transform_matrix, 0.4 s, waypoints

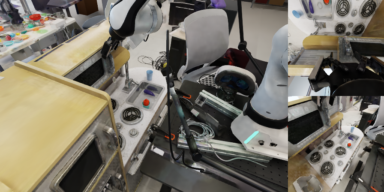R 657 -4 368, 47 4 -88, -9 100 -1, 86. Camera 186 539 769, 34 -64 -69, -88 -47 0
matrix: -0.880 -0.093 0.466 0.657 -0.086 0.996 0.037 -0.004 -0.467 -0.008 -0.884 0.368; gripper: 0.086

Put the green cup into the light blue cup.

matrix: -0.918 0.111 0.381 0.573 0.115 0.993 -0.011 -0.037 -0.380 0.034 -0.924 0.341
